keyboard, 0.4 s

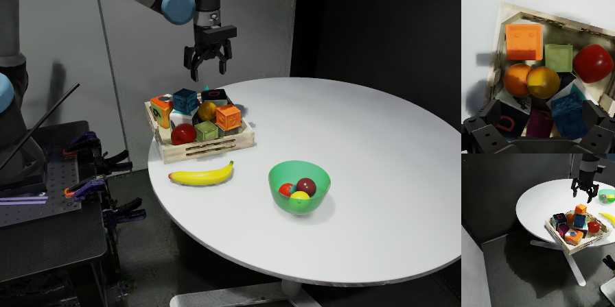R -63 495 1087, 0 100 1, -84 0 -55, 85. Camera 699, 0 58 81, 100 0 0

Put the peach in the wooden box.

> f1
